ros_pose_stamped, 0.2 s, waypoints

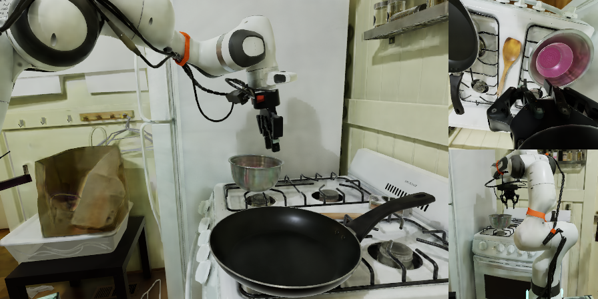R 688 141 173, 12 -5 -99, 21 98 -2, 44. Camera 245 -503 336, 40 89 -21, 91 -42 -4
pose: {position: {x: 0.6881, y: 0.1406, z: 0.1729}, orientation: {x: 0.106, y: 0.992, z: -0.016, w: 0.064}}
gripper: {position: 0.0444}

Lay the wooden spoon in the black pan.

pose: {position: {x: 0.6971, y: 0.1050, z: 0.1673}, orientation: {x: 0.186, y: 0.981, z: -0.008, w: 0.050}}
gripper: {position: 0.0437}
